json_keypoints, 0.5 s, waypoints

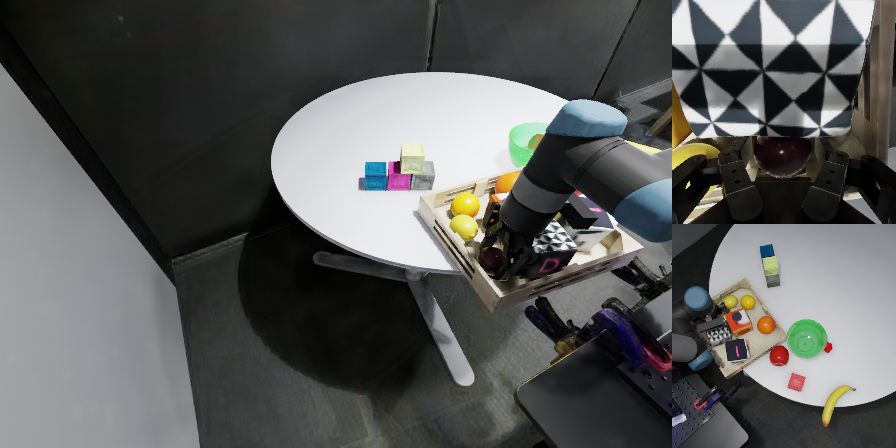R 371 145 32, 5 16 -99, -94 34 1, 61. Camera 126 542 548, 66 -23 -71, -41 -91 -8
{"arm": {"points": [364.3, 125.1, 150.6, 408.8, 130.7, 32.1, 332.3, 158.8, 32.7]}}

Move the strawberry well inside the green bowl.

{"arm": {"points": [364.7, 124.5, 153.5, 411.4, 130.0, 35.4, 332.4, 158.3, 35.3]}}
